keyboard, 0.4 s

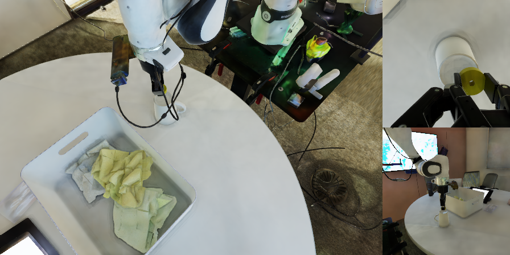R -98 627 455, 2 100 2, -8 -2 100, 35. Camera 773, 0 89 45, 100 0 0

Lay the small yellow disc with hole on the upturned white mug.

> d2 f13 s2 x35
